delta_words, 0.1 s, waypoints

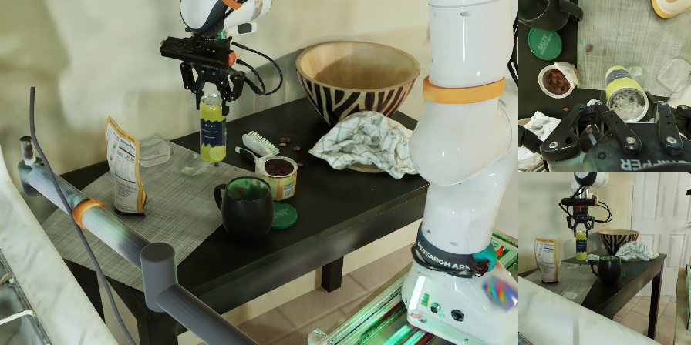R -97 674 1302, -2 100 1, -91 -2 42, 58. Camera 855, 0 54 84, 100 0 0

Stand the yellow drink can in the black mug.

R right 3 up 18 near 3 tipnear 1 tipright 1 close 41
